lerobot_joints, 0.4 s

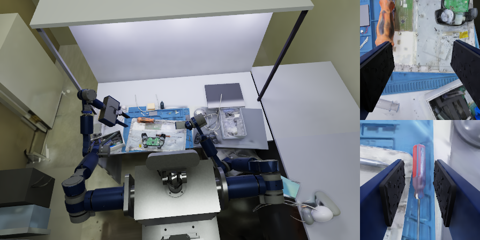R joints -69 106 63 -94 -22 93 24, 507 -108 37, 52 -6 -85, -2 -100 6, 27. L joints -136 -87 96 -79 -45 119 70, 500 271 140, -6 -52 -85, -99 12 0, 54. Camera -172 -12 1258, 50 -3 -86, -9 -100 -1
{"right_j1.pos": -68.9, "right_j2.pos": 106.0, "right_j3.pos": 62.9, "right_j4.pos": -93.7, "right_j5.pos": -21.8, "right_j6.pos": 93.1, "right_j7.pos": 23.9, "right_grip.pos": 31, "left_j1.pos": -135.5, "left_j2.pos": -87.2, "left_j3.pos": 96.2, "left_j4.pos": -79.4, "left_j5.pos": -44.6, "left_j6.pos": 118.7, "left_j7.pos": 70.2, "left_grip.pos": 63}

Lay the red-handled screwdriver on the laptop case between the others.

{"right_j1.pos": -69.0, "right_j2.pos": 105.7, "right_j3.pos": 63.3, "right_j4.pos": -92.1, "right_j5.pos": -21.5, "right_j6.pos": 91.3, "right_j7.pos": 24.2, "right_grip.pos": 32, "left_j1.pos": -135.5, "left_j2.pos": -87.2, "left_j3.pos": 96.2, "left_j4.pos": -79.4, "left_j5.pos": -44.6, "left_j6.pos": 118.7, "left_j7.pos": 70.2, "left_grip.pos": 63}
